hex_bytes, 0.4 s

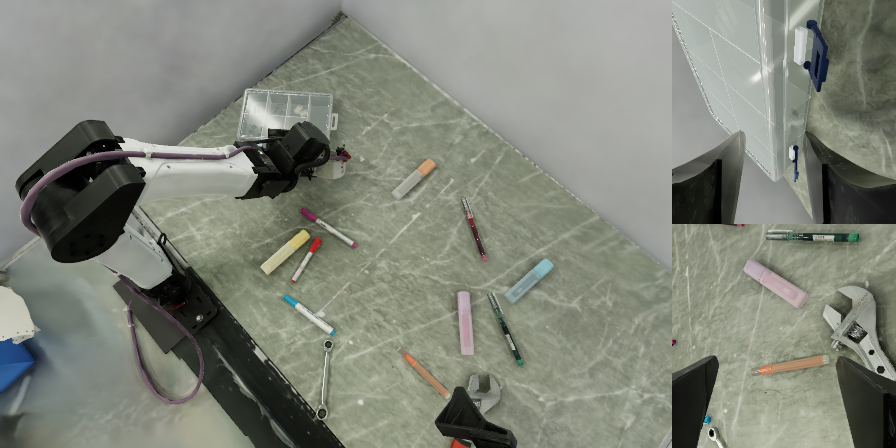R 211 606 -108, 50 48 72, 51 50 -70, 89. L -118 695 408, 5 68 73, -4 73 -68, 43. Camera 748, 0 95 31, 100 0 0

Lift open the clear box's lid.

8008008008008008000008007B585880A7FF7FB807
